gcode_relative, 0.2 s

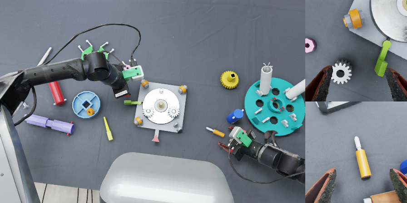R 322 -228 36, 40 65 -64, 85 -53 0, 61. L 460 151 86, 10 -26 -96, -92 -39 0, 61. Camera 159 23 1027, 26 3 -96, 10 -99 0

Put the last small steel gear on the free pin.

T1 G91 G1 X0.0 Y0.0 Z0.0 A0.0 B0.0 C0.0 S61.2
T2 G91 G1 X7.1 Y24.4 Z-18.3 A0.9 B0.3 C3.3 S61.9
